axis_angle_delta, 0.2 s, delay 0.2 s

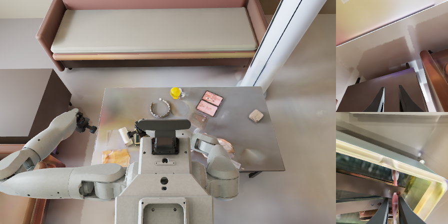R 449 185 30, 19 11 -98, 86 46 21, 12. L 422 558 152, 7 15 -99, -92 38 0, 18. Camera -168 -16 1382, 50 1 -86, 0 -100 -1

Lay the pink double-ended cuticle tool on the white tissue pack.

right position: -0.1 0.0 -0.1; rotation: -0.16 0.99 0.01 0.2; gripper: 1.2
left rotation: 0.49 -0.28 -0.83 0.1; gripper: 1.8
